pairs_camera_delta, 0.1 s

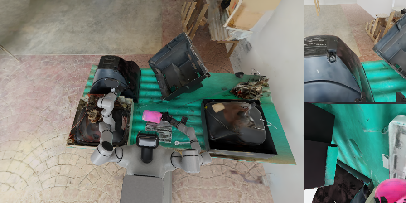R 74 105 1388, -65 -41 64, -31 91 27, 6. L -219 -120 1216, 19 -41 89, 97 19 -11, 62. Camera 1379, 1 -48 -88

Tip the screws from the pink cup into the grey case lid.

R: position x=+1 y=+1 z=+0 rotation rx=+0.1 ry=-2.1 rz=+1.1 grip=-6
